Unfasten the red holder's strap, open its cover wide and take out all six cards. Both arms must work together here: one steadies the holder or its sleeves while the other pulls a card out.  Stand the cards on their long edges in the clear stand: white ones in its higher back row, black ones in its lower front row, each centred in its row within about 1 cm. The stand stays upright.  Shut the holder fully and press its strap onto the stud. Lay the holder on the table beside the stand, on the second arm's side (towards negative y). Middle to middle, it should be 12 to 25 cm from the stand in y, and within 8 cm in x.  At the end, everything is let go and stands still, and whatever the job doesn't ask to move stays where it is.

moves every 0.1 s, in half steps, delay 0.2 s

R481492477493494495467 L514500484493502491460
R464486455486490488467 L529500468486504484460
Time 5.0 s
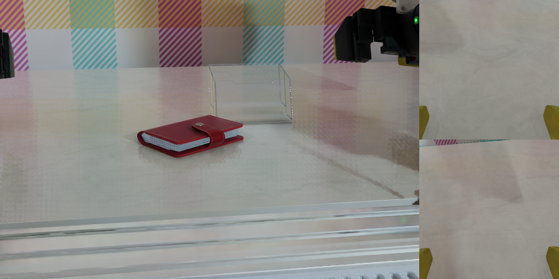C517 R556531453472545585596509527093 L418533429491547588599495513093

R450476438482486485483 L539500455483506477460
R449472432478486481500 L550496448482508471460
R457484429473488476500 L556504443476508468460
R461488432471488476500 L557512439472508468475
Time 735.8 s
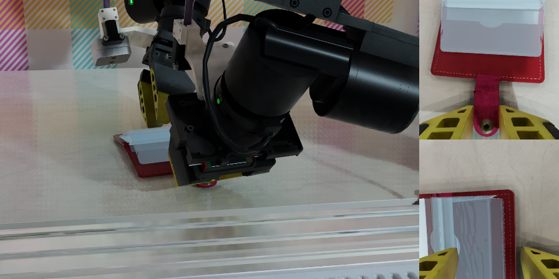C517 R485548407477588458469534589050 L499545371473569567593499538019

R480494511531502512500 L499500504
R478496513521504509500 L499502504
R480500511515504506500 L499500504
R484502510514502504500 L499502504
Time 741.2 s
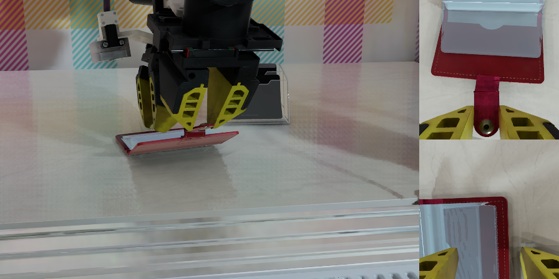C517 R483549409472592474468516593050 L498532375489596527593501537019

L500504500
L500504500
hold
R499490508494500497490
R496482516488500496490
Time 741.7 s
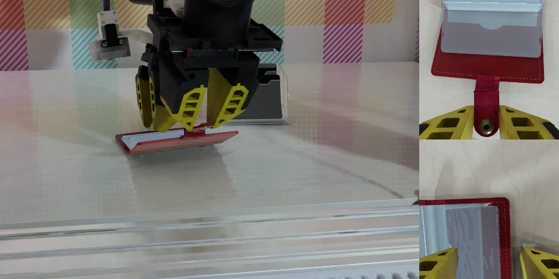C517 R482549409471592474468516593050 L498533375488596527593501537019

R493474519483500494490 L501502494
R500488516473500488495 L502502488
R515508506468498481500 L502508484504502503490
R523514497467498479500 L505516480513502506490
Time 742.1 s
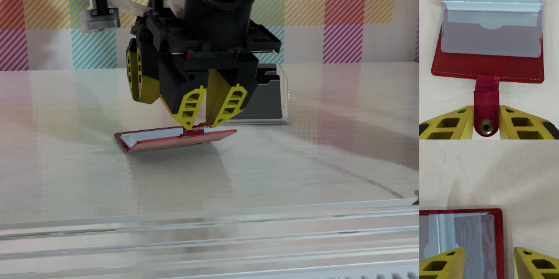C517 R478540412468591473467516593038 L498533377488595529593501538019

R526518489469496479500 L503522480523502509490
R522518487472496482500 L501528478527500512490
R522526487478496485500 L492532483529498512490
R522532485482496487500 L488532488531496512490
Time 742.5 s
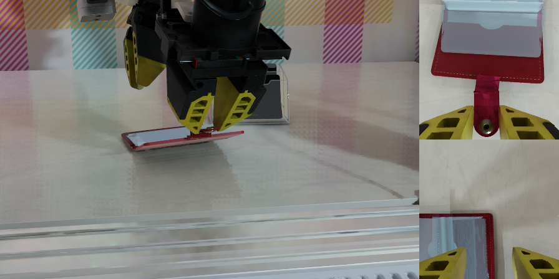C517 R477536415472589464469527591036 L500534374486592537593499536019

R520534487485498490500 L485530492533496513490
R515534494489498492500 L485530492533496513490
R513536496491498493500 L485528494531496512490
R512536498491498493500 L485526494529496512490
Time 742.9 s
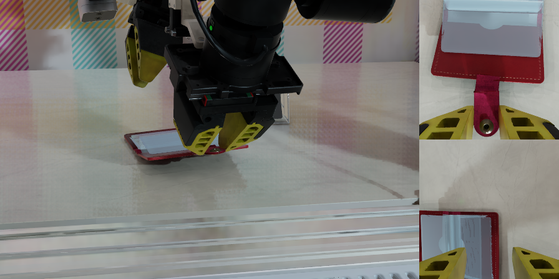C517 R479536413474588460469532590036 L501538373482586549593499536019

R510532497493498493500 L482522496525496512490
R506522499495498495500 L482520496523498511490
R502506500 L482518496523498511490
R498496502 L482518496523498511490
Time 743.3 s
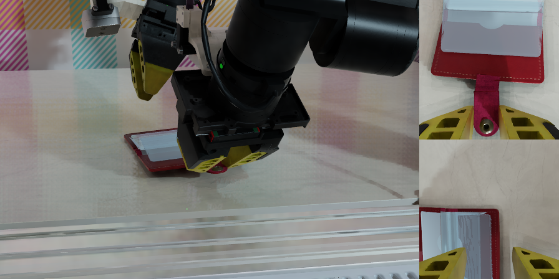C517 R481541413478587456470537588036 L502543372478577560593498537019

R498494500 L480512495517498508490
L482506496511498508490
L482504496505498505490
L482504496503500506490
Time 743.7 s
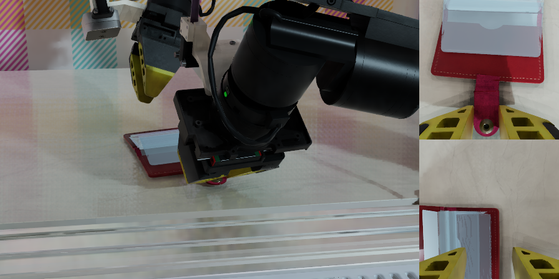C517 R480540413478587456469537588036 L501545372476571566593497537019

L483506494501500506490
L483506494501500506490
L483506494501500508490
L483506494501500508490
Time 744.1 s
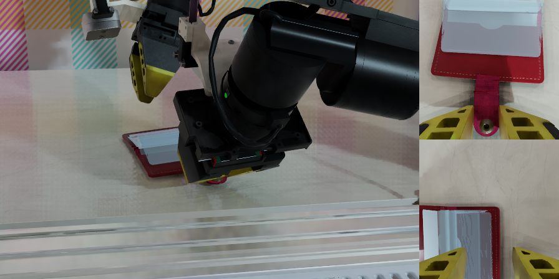C517 R480540413478587456469537588036 L501545372476570567593496537019

L484504496499500506490
L484504496497500506490
L488504496
L492502497
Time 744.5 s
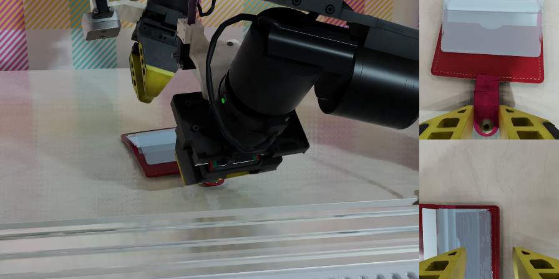C517 R480540413478587456469537588036 L501545372475569568593497537019

L494502497
L494502497
L495502495
L495502495
L495502495
R511502479506500501534 L497502495492498501490
R521504463508500499534 L497502495490500499490
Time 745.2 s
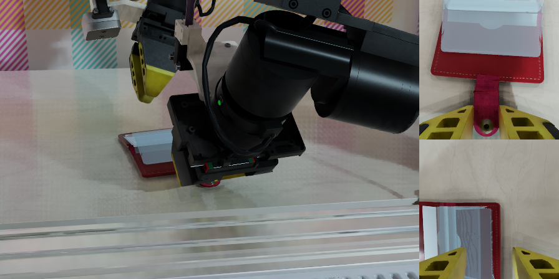C517 R480540413478587456469537588036 L500545372475568568593498536019

R519498466512500502518 L499500496490500499490
R495488489523500511500 L499502496486498496490
R482492499528500516500 L498500498484500496490
R485498504525500512500 L498500498484500496490
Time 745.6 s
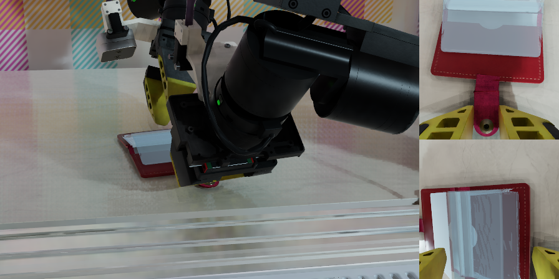C517 R486544406482586453471541586070 L500545371475569568593499536019

R487506508525500510500 L498500498487500494490
R486508514525500510500 L500502498489498494490
R490504513525500508500 L500502498491498495490
R488500512521500507500 L502502498491498495490
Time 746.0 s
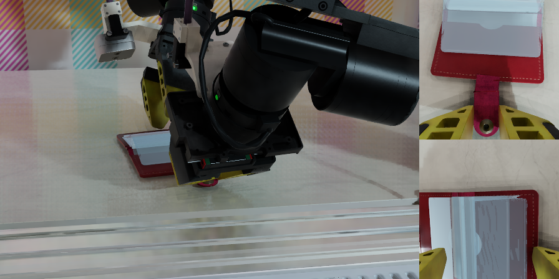C517 R486546404479587456469537588070 L499545371475570566593499536019

R488504512520500505500 L502502498491498495490
R490506513518500504500 L500502498491498495490
R490508511518500504500 L502502498491498495490
R491508509516500502500 L502502498491498495490
